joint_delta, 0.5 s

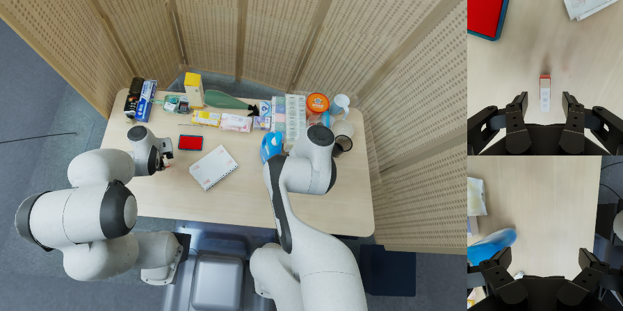R joints -1 -40 0 -154 0 113 45, 326 -252 293, -3 -1 -100, -100 1 3, 85. L joints 7 0 3 -159 0 158 34, 380 314 70, 0 0 -100, -94 -35 0, 45. Camera 63 -47 1156, 34 2 -94, 11 -99 2

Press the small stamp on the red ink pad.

L500534499503496531497484
